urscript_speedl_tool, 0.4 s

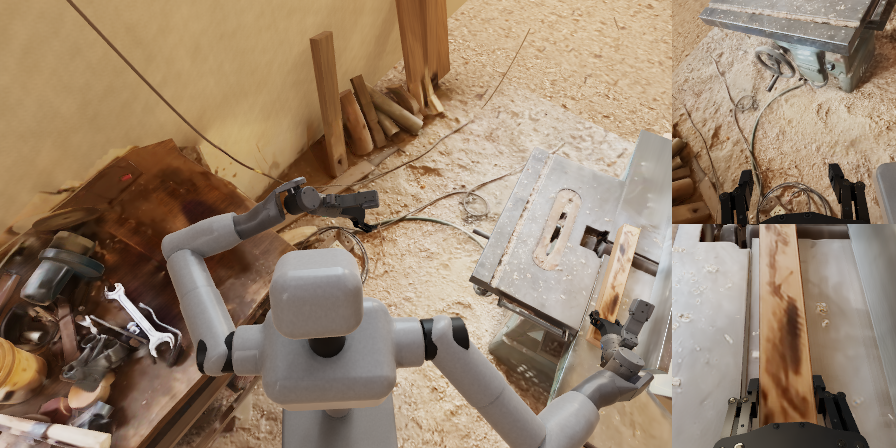R 777 1150 331, 43 62 65, 85 -4 -53, 48. L 85 956 584, 74 63 23, 4 30 -95, 72. Camera 1183, -2 87 50, 100 2 0

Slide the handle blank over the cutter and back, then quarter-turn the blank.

speedl(in_tool([-0.026, 0.000, -0.033, -0.02, -0.01, -0.01]), a=5) # right
rq_move(235) # right
speedl(in_tool([0.000, 0.000, 0.000, 0.00, 0.00, 0.00]), a=5) # left
rq_move(0) # left
